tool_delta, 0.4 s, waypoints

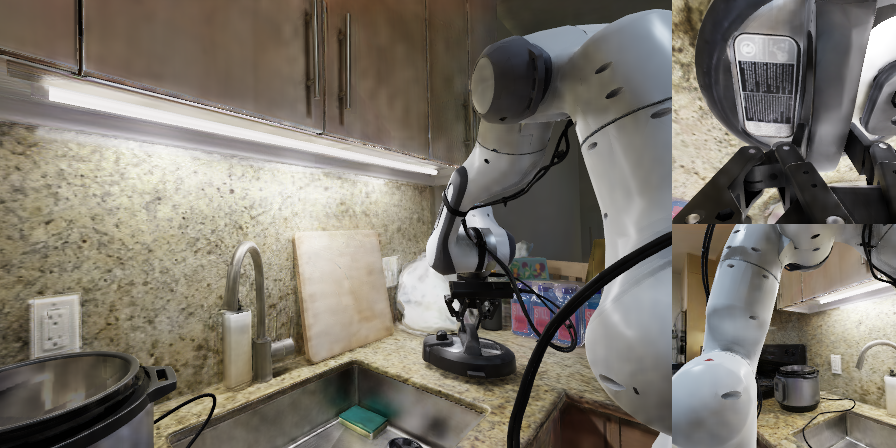R 358 265 898, 8 94 34, -97 0 23, 28. Camera 375, 0 -2 100, 100 2 0

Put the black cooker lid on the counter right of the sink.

R495507515500498498472
